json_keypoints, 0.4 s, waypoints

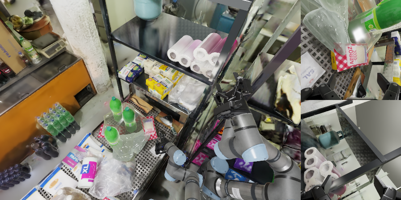R 239 -281 866, 72 -66 19, -41 -19 89, 88. L 447 -136 197, 73 -29 -62, 45 -48 76, 87. Camera 178 274 1341, 38 -45 -81, -76 -65 0
{"right": {"points": [152.6, -201.1, 842.7, 261.3, -270.8, 818.0, 217.2, -290.7, 914.0]}, "left": {"points": [358.7, -101.7, 270.6, 470.6, -162.1, 237.2, 422.7, -110.8, 156.2]}}

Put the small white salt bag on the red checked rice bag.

{"right": {"points": [152.6, -201.1, 842.8, 261.3, -270.8, 818.3, 217.2, -290.7, 914.0]}, "left": {"points": [373.0, -101.4, 249.5, 463.2, -178.2, 192.4, 436.7, -91.4, 134.9]}}
